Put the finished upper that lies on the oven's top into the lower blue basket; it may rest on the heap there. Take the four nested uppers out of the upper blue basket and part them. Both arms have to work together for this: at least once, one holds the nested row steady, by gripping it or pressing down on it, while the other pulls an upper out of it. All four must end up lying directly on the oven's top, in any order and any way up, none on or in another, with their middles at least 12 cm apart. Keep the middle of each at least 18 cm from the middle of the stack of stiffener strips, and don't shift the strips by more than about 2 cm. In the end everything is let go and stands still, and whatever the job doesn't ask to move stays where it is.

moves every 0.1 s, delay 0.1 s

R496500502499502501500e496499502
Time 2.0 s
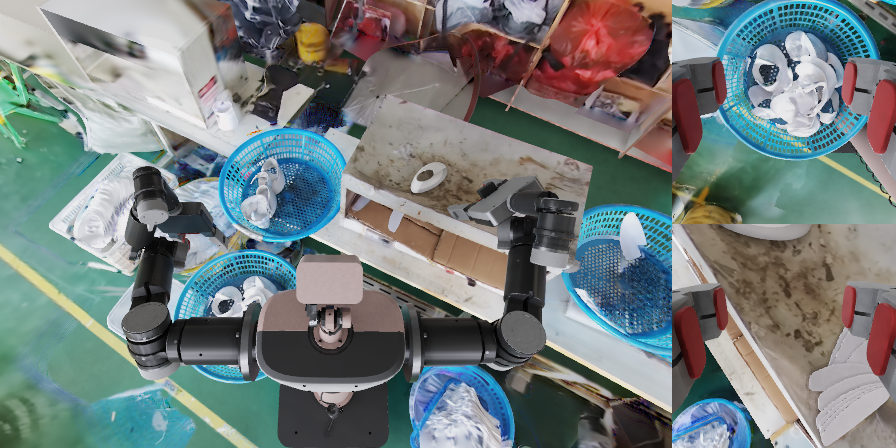C562 R599731397497583556583471548106e628697353 L394778380501600504600499500106e372726355

R487502507497509505500e487497506
R478501513495518509500e474494510
R472500519495525509500e463490512
R471499522497529508500e457488510
R475497523501530506500e455489508
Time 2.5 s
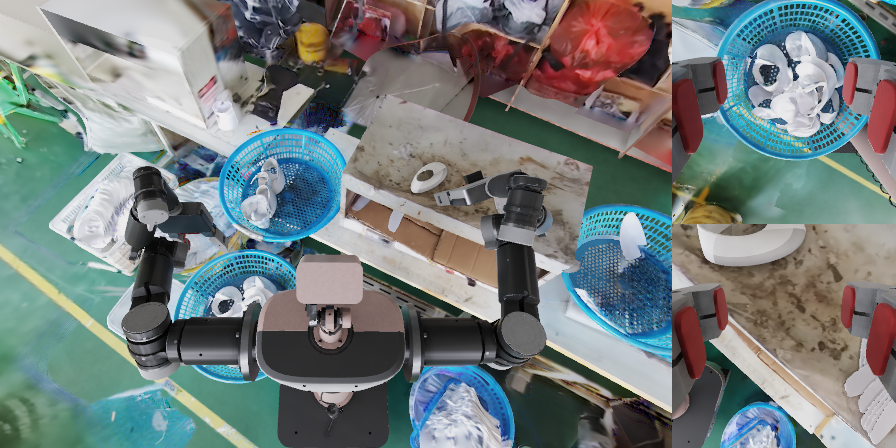C562 R590730404504586552597484520106e615693357 L394778380501600504600499500106e372726355

R480494521504528503500e457490504
R486492516506522501500e466491501
R492494510505514500500e479495500
R497500503501505500500e493499500
R499502500
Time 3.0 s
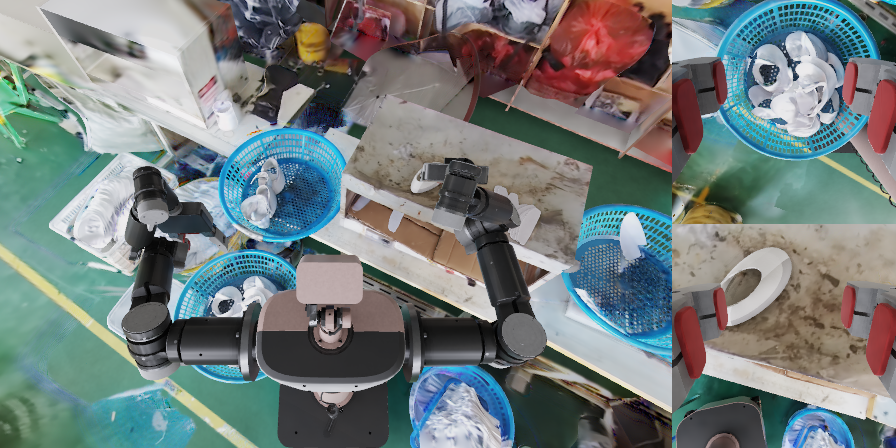C562 R582726413520582554597489480106e598689359 L394778380501600504600499500106e372726355

R500502500
R500502500
R500503500
R500503500
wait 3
R498502502500502501500e498502501
R494505507502507503500e489506502
R490510512504514505500e479512503
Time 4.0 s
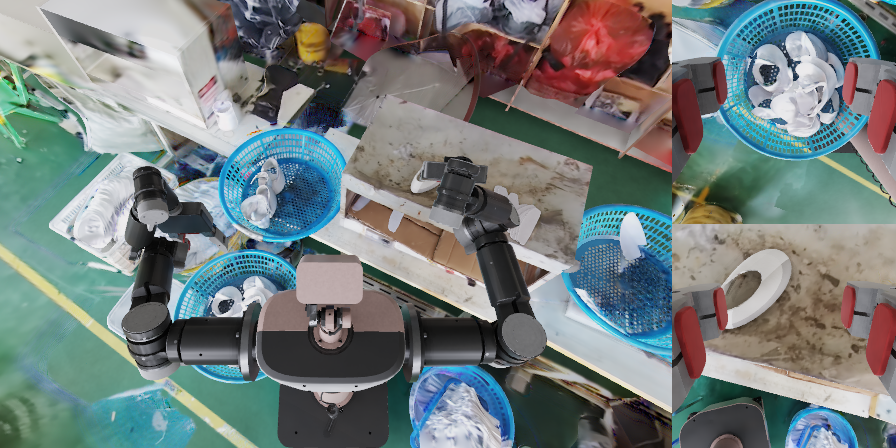C562 R582726413521582554597490478106e597688359 L394778380501600504600499500106e372726355

R487514515505519506500e470515502
R486514515507522505500e464517500
R486512513509523504500e463518498
R488509512511521504500e464517495
R490506508510517503500e469516494
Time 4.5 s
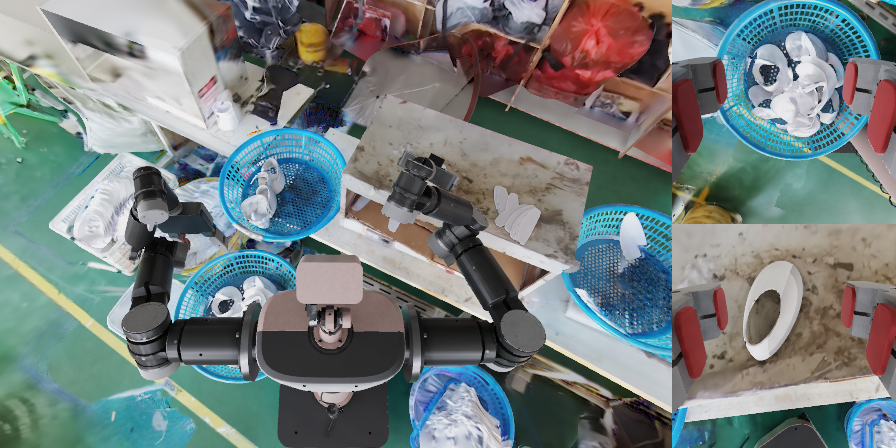C562 R576731421533577554583505444106e581696359 L394778380501600504600499500106e372726355

R492503505508513502500e475511493
R494501502506508501500e485506495
R498501500502503500500e495502498
hold
hold
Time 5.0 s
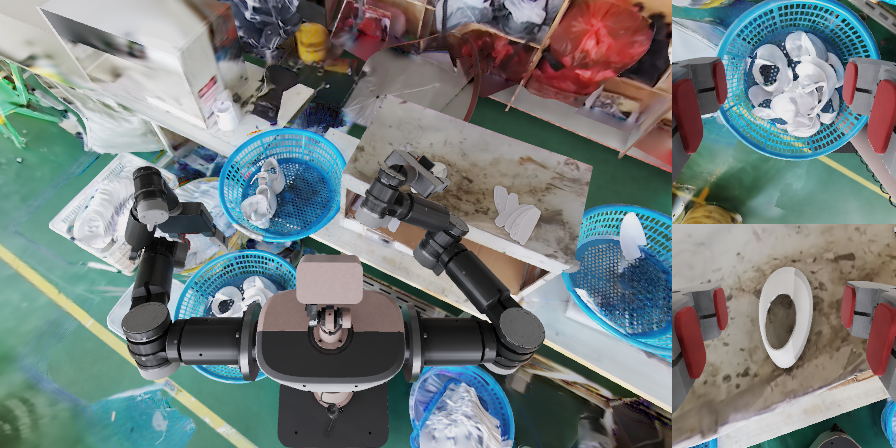C562 R573733424542571556569516429106e571702357 L394778380501600504600499500106e372726355

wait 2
R501505502
R502510505
R503513505
R504513505
R503510504
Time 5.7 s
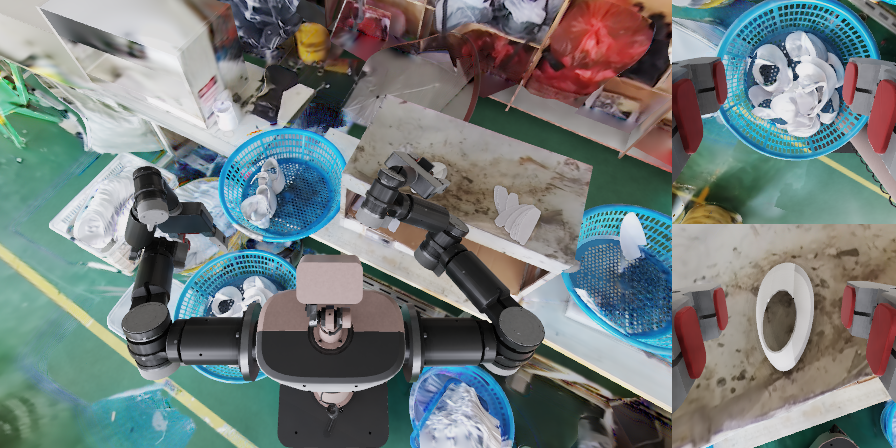C562 R574737425542571556569515429106e572705358 L394778380501600504600499500106e372726355

R503510504
R503512505e509505504
R504513505e509505503
R504511505
R503512504
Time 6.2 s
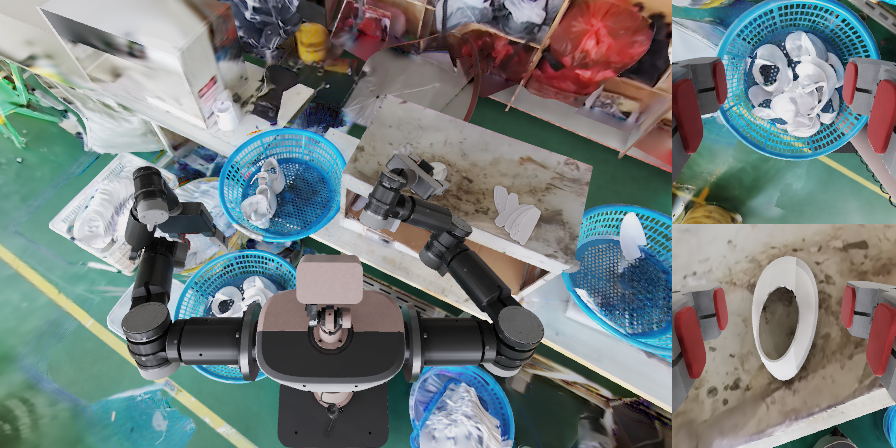C562 R575743428542571556569515429106e575708359 L394778380501600504600499500106e372726355

R504513504
R503508503
R501502501500501500460
R500500500500501500460
R500500500500500500460
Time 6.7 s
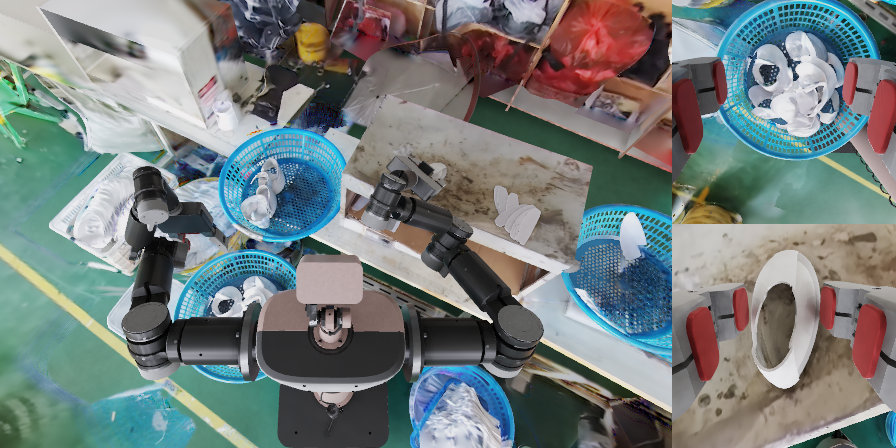C562 R576746430542572556569515429069e577711360 L394778380501600504600499500106e372726355

R500500500500500500460
hold
hold
hold
hold
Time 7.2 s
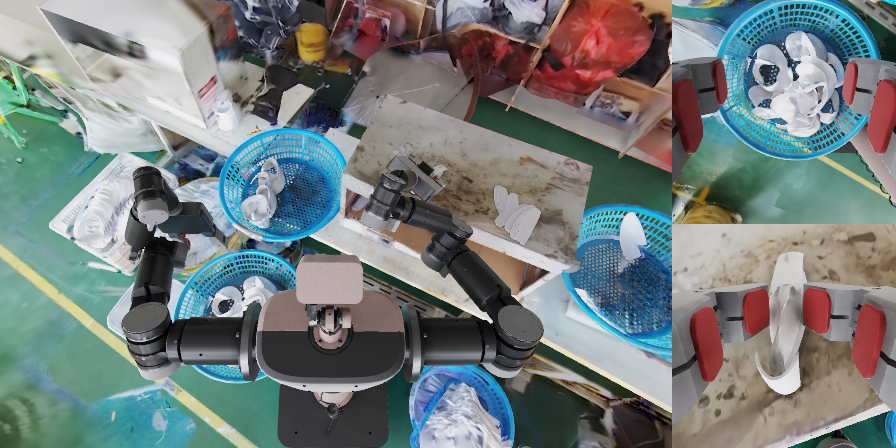C562 R576747430542572556568515429021e577711360 L394778380501600504600499500106e372726355

hold
hold
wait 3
R494499500
R488498500
R486497500500499500500
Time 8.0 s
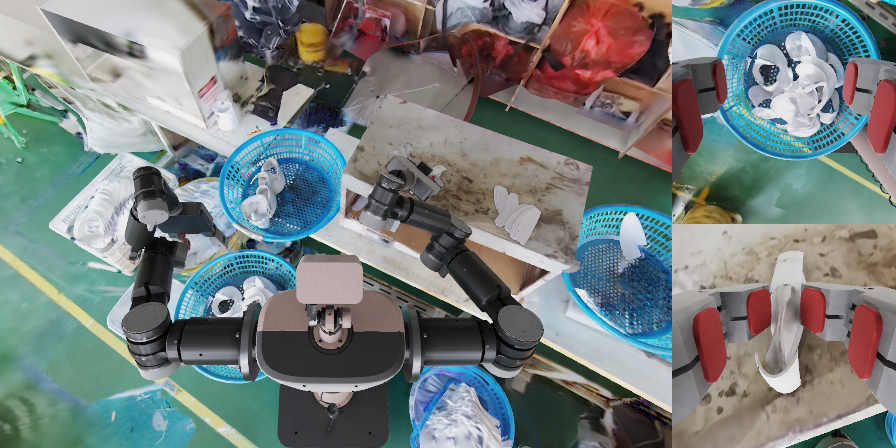C562 R575747430542572555568515428021e576711360 L394778380501600504600499500106e372726355

R486497500
R487497500500499500500
R488497500
R488499500500499500500
R487501500
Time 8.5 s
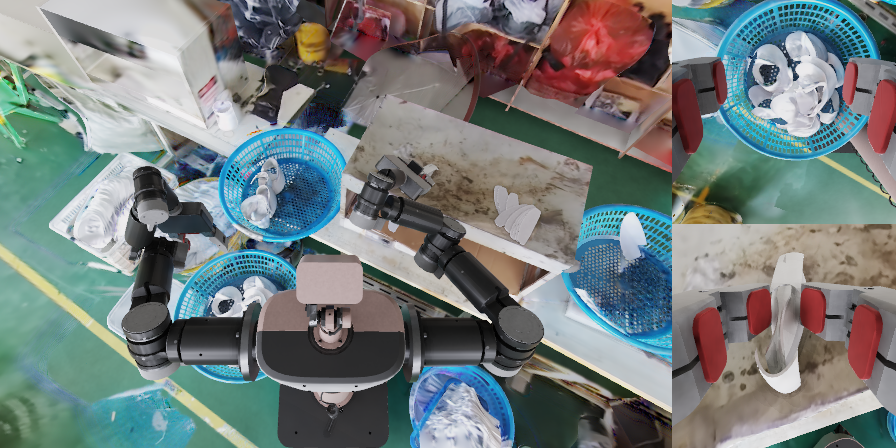C562 R568746430541572556569515430021e571708358 L394778380501600504600499500106e372726355

R486501501500499500500
R486501500
R486501500500499500500
R488501500
R494501500500499500540
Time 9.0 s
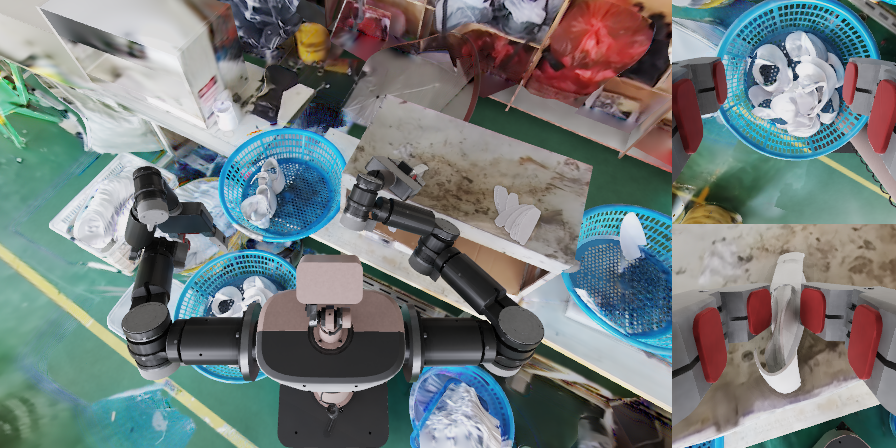C562 R561746430540572557570515431021e566706356 L394778380501600504600499500106e372726355

R498500500500499500540
R500500500500500500540
R500500500500500500540
R500500500500500500527
R500500500500500500510
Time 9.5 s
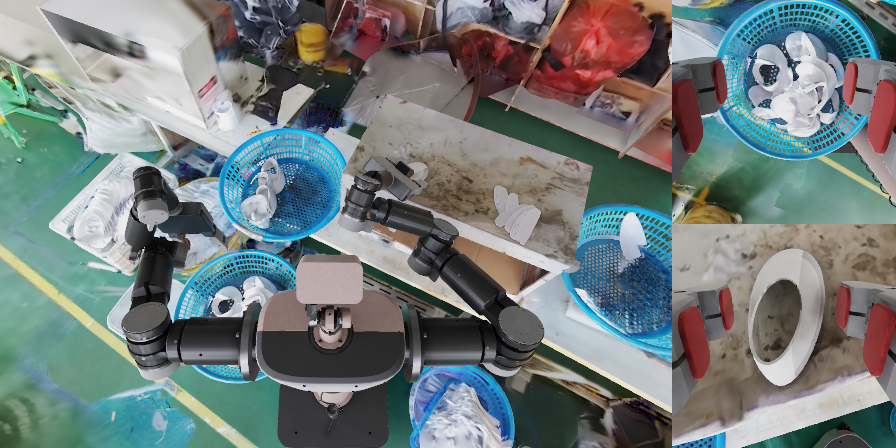C562 R559746430540572557571515431096e565705355 L394778380501600504600499500106e372726355

hold
hold
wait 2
R499494498
R497489496
R496487496
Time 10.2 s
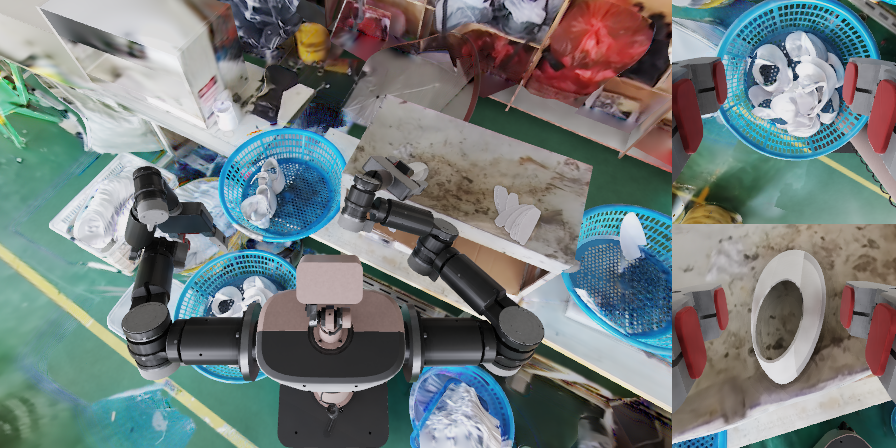C562 R559745430540572557571516431106e565704355 L394778380501600504600499500106e372726355

R496487496
R497490496
R499495498e502493500 Le500500500
R499493498
R499493499e501491499 Le500500500
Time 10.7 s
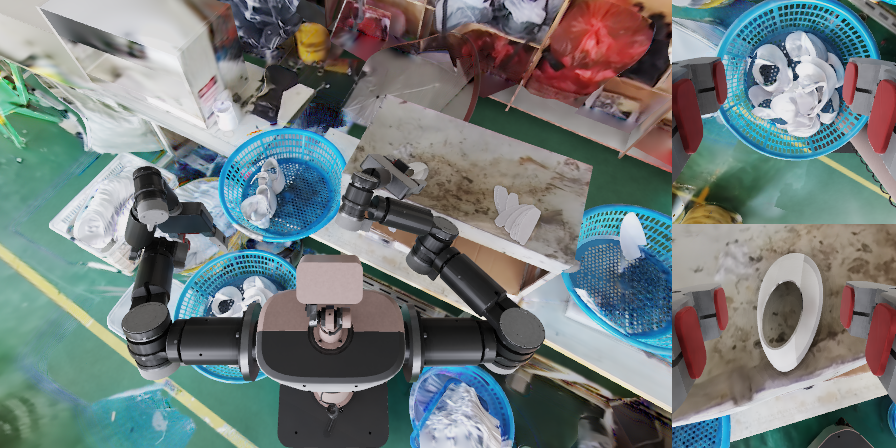C562 R557740427540572557571515431106e564699353 L394778380501600504600499500106e372726355

R498492497
R498493497e501492498 Le500500500
R498492498
R498493498e500492498 Le500500500
R500497499e503493500 Le500500500
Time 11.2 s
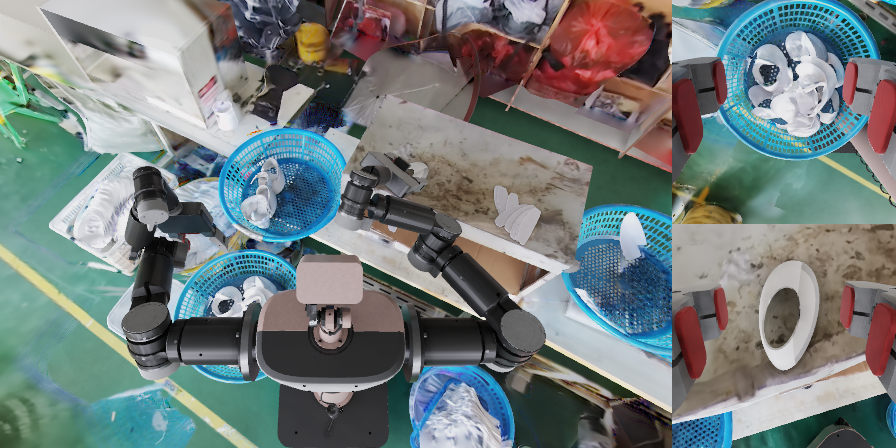C562 R556737426540572557571515431106e564695352 L394778380501600504600499500106e372726355

R499494498
R498491498
R499495499
hold
hold
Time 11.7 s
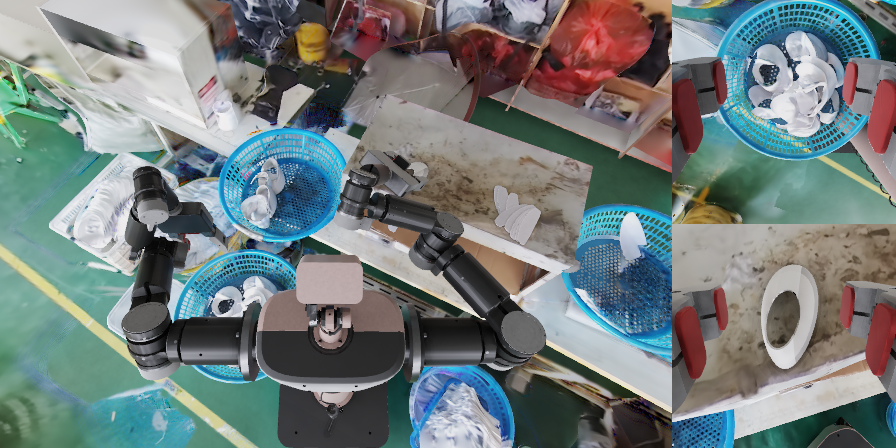C562 R556734425540571557571515431106e564692351 L394778380501600504600499500106e372726355

hold
R504499501499499500500e504500502
R516496505496496499500e516497507
R530490509494492499500e532493512
R542482510493489499500e545490514
R549475510494487499500e551487511
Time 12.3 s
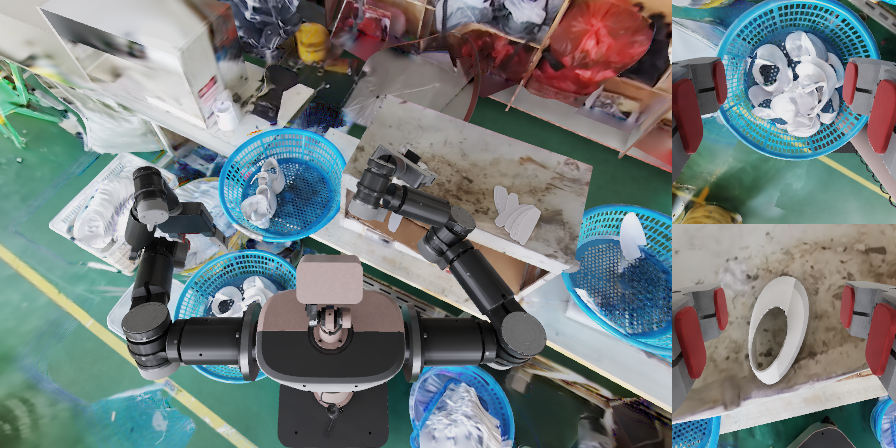C562 R565732428536575555578509438106e573690354 L394778380501600504600499500106e372726355

R551470507496487500500e554487507
R549467504499488499500e551487502
R539472502501490499500e541491498
R525482500501494499500e526495498
R510492500e510498499
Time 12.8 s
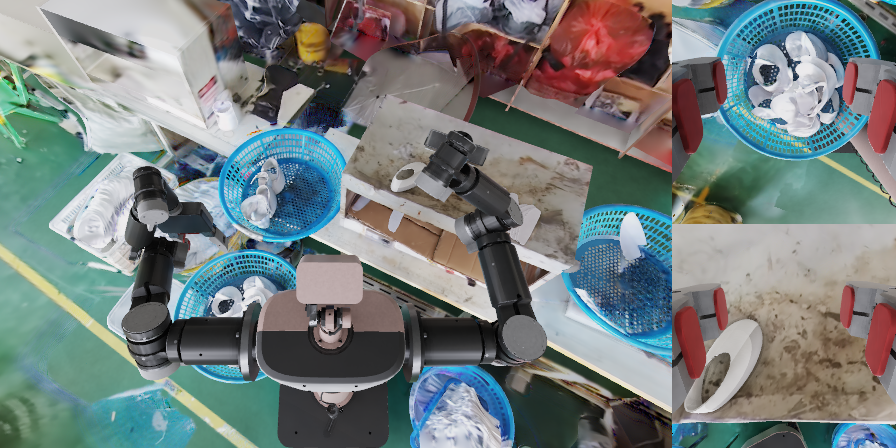C562 R588718430525577558590504456106e597684357 L394778380501600504600499500106e372726355

R502498500
hold
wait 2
R503500500500498500500e505501500
R510499501498494501500e515501499
R519498501497490501500e525501498
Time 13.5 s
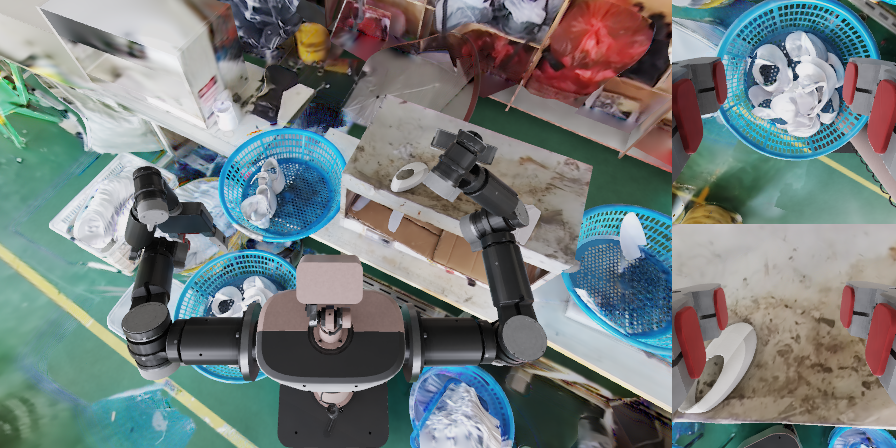C562 R590716430524577559591504458106e600683357 L394778380501600504600499500106e372726355

R527495500498487500500e535502495
R532490500500485500500e540502492
R535485498502485500500e541502489
R536482497504485499500e539502486
R532482496505487498500e534502486
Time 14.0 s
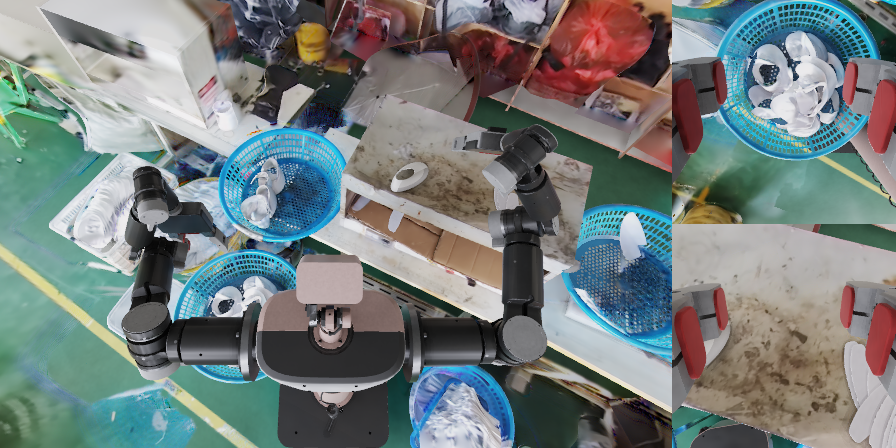C562 R606712429507578562599502486106e619685353 L394778380501600504600499500106e372726355

R526484496505491498500e526501487
R515489497503494499500e515501492
R507496498e505500497
hold
hold
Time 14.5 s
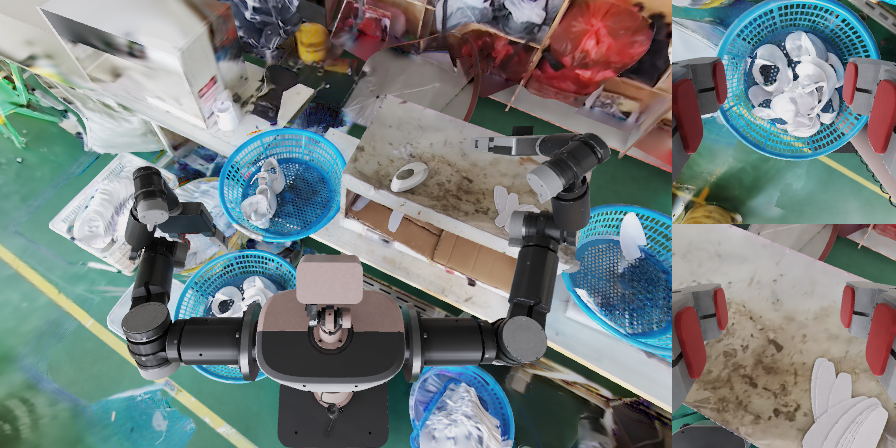C562 R615706428500574567600500499106e629685348 L394778380501600504600499500106e372726355

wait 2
L504500502e501500501
L516499508502502498500e504498502
L532497516504504495500e507497504
L546494523505505493500e512495506
L558491529507507492500e516493508
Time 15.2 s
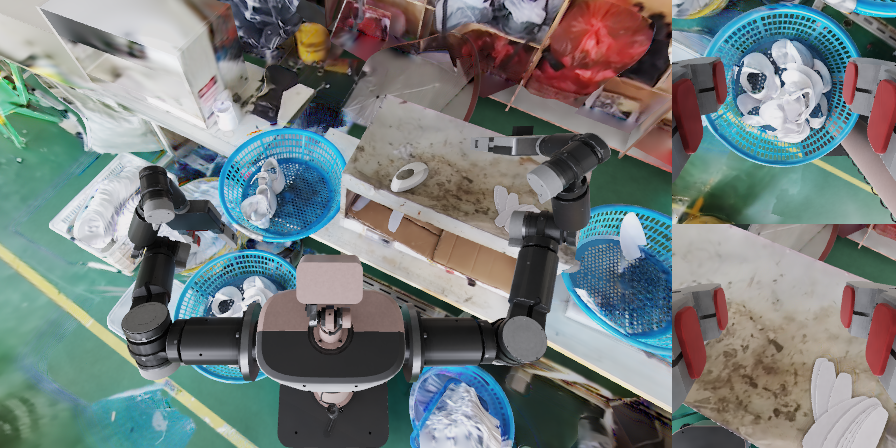C562 R615706428500574567600500499106e629685348 L404777385506600508600494496106e375725356

L567488534509509491500e518491508
L575484537511510490500e520490508
L581479539513511490500e523488508
L586473539515512491500e525486508
L587468537517513492500e527485507
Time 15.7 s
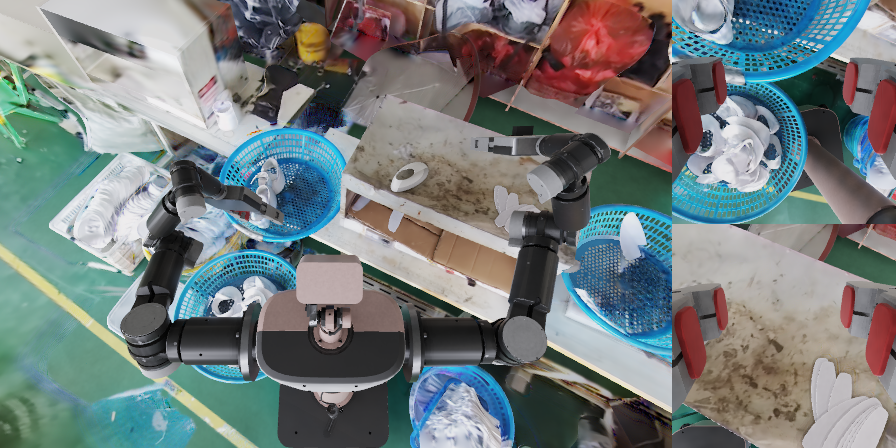C562 R615706428500574567600500499106e629685348 L440770403525594523595480477106e384720360

L588464533518514492500e526485505
L586460529519514493500e526485504
L583458521519514493500e525486502
L577458515519514495500e524486501
L569460509518513496500e522487500
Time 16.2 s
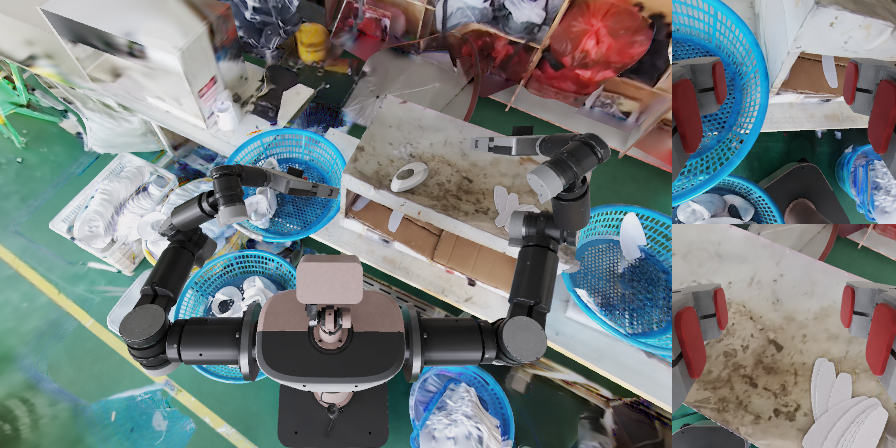C562 R615705428500574567600500499106e629685348 L488750420547577543582479447106e398713363

L559465503516512497500e518489499
L547471499513510498500e515491499
L535478497510507498500e511494499
L520488498506504499500e506497499
L507497499e502499500
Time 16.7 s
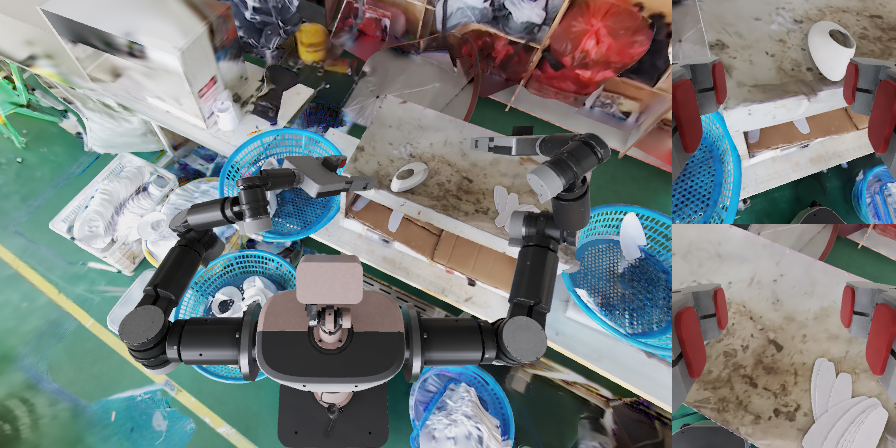C562 R615705428500574567600500499106e629685348 L518731422562560551568493427106e408707363

hold
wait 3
L511501503501501499500e505505500
L538507509503504496500e520518498
L563511511507507494500e534530494
L574517506509508494500e541535489
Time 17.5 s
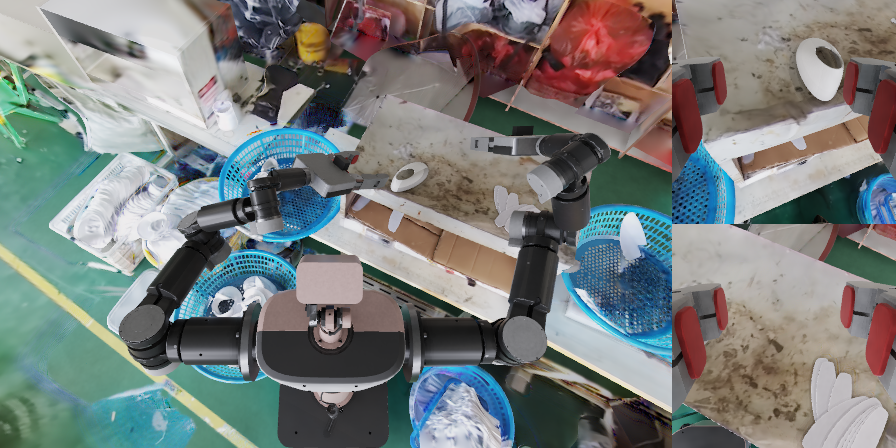C562 R615705428500574567600500499106e629685348 L526730425565556552565494424106e412709362

L567515498509508495500e538530486
L543510495506505497500e524519489
L518504496502502499500e510507495
L503501498
hold
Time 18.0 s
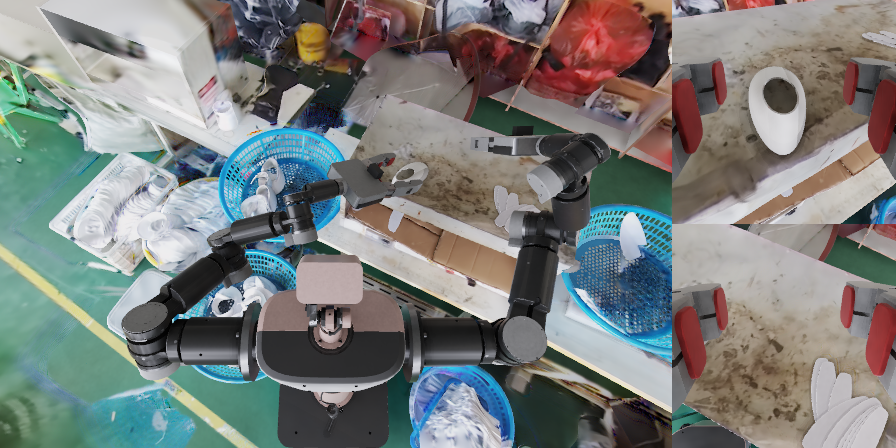C562 R615705428500574567600500499106e629685348 L554735425574544551556501417106e427721357

hold
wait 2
L503505502
L506510504
L506512505500500501500
L506512504e512506493
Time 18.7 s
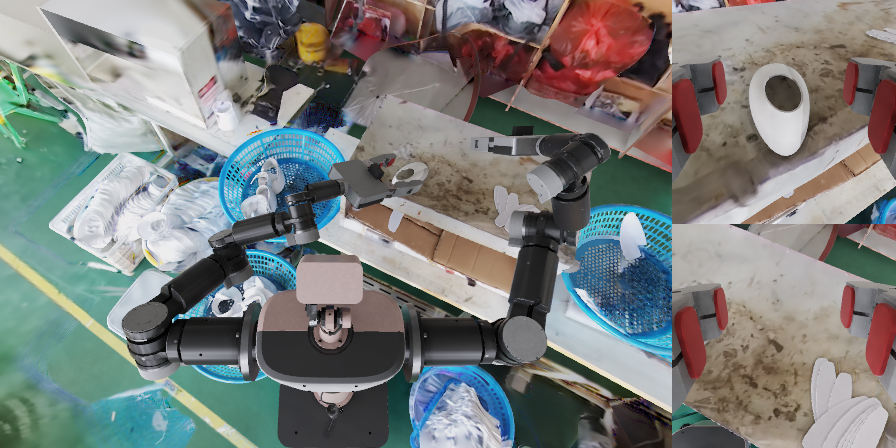C562 R615705428500574567600500499106e629685348 L555738427574544551556501417106e428722357

L507511504499501501500e513507492
L507511503
L506510504
L506510504499500501500
Re500500500 L504506502e503494500
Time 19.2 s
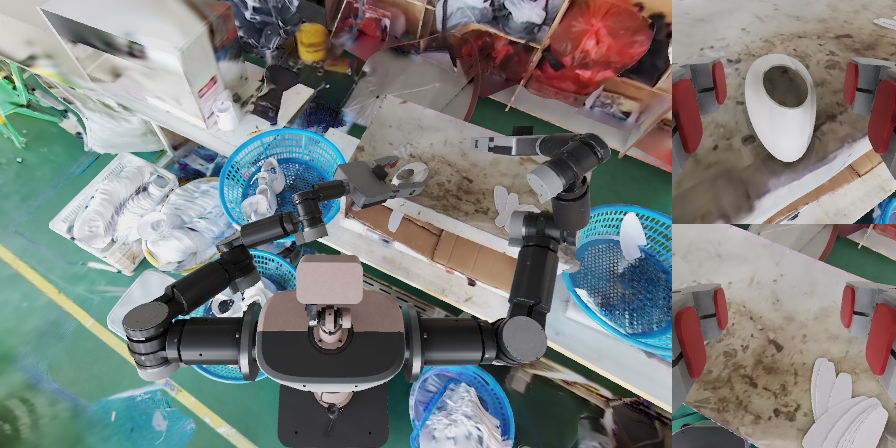C562 R615705428500574567600500499106e629685348 L558745429574546550556501417106e432724354

L503506501
Re500500500 L502504502e500497501
L502504501
L501502501500500501460
L500500500500500500460
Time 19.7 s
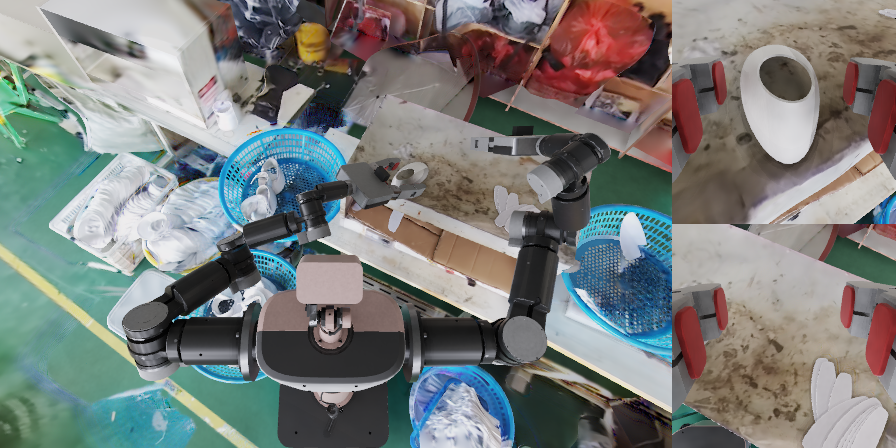C562 R615705428500574567600500499106e629685348 L559748430573547549555501417106e433722354

L500499499500500500460
L500501500500500500460
L500500500500500500488
hold
hold
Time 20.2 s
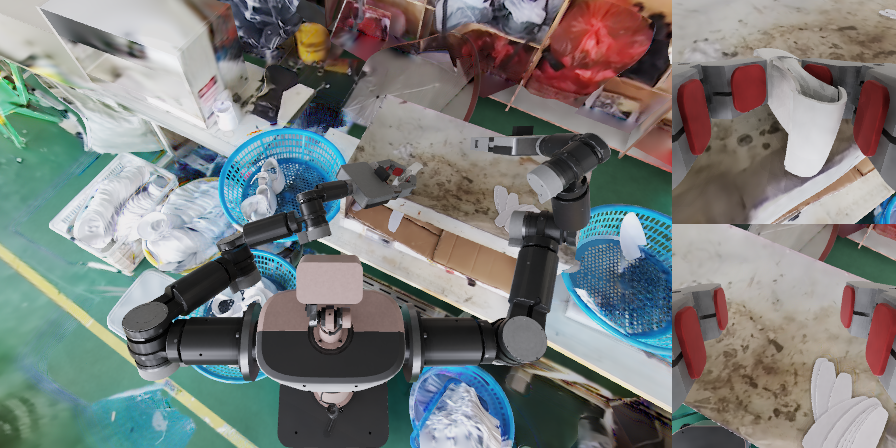C562 R615705428500574567600500499106e629685348 L559747430573547549556501417015e434722354

hold
hold
hold
hold
hold
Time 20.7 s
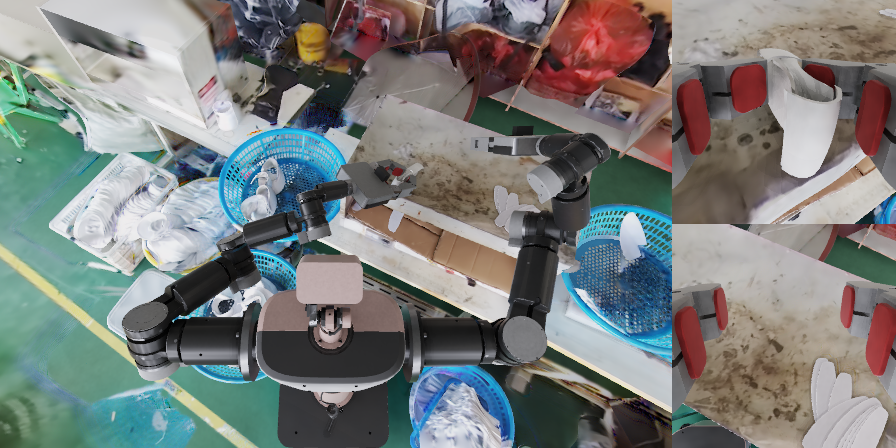C562 R615705428500574567600500499106e629685348 L559747430573547549556501417015e434722354

hold
hold
hold
L499494499
L497488499
